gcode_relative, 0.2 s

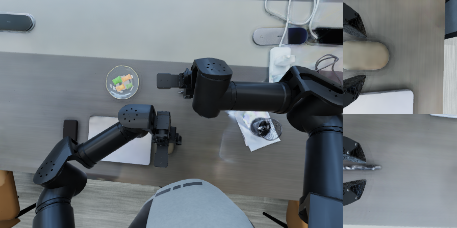R 369 -142 42, 5 15 -99, 94 -34 0, 33. L 167 19 14, -39 18 -90, 41 91 0, 72. Camera 290 -98 787, 0 7 -100, -35 -94 -6

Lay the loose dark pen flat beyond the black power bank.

T1 G91 G1 X15.4 Y-32.5 Z10.4 A6.3 B-2.4 C-0.4 S41.9
T2 G91 G1 X-0.6 Y-1.4 Z2.4 A-0.3 B0.3 C0.2 S79.6
